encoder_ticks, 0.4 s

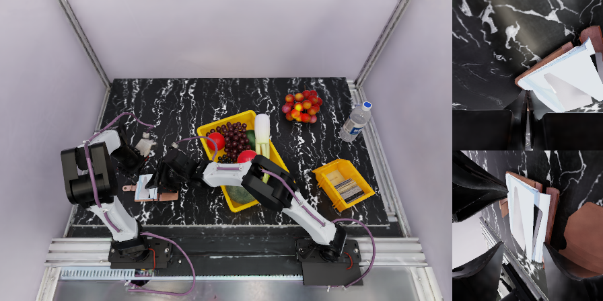R joints 64 140 99 5 -12 72, 219 287 33, 17 80 -58, 4 -59 -80, 45. L joints 13 102 59 -49 11 47, 256 363 15, 1 -18 -98, -55 -82 15, 0. Camera -172 14 963, 50 1 -86, 0 -100 -1
2773,3640,3170,2101,1912,2869,45,2197,3208,2718,1490,2168,2585,0

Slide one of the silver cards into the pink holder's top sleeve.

2762,3594,3137,2065,1932,2861,38,2197,3208,2718,1490,2168,2585,0
